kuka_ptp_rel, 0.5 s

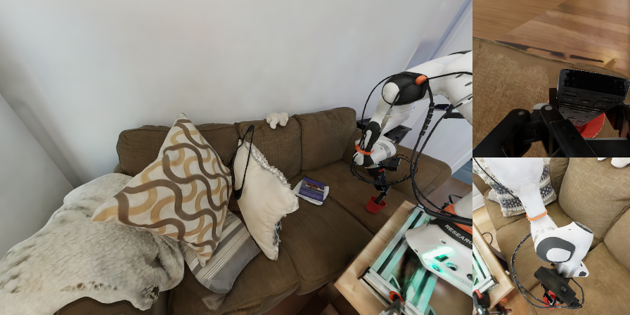R joints -16 58 -30 -118 -11 144 -39, 198 -416 182, -65 -15 -75, -18 98 -4, 46. Camera 147 671 796, 69 -45 -57, -52 -85 5

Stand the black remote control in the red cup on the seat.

PTP_REL {A1 -1.10, A2 0.87, A3 0.22, A4 1.86, A5 0.16, A6 -0.72, A7 -0.60}
GRIP(5.7)
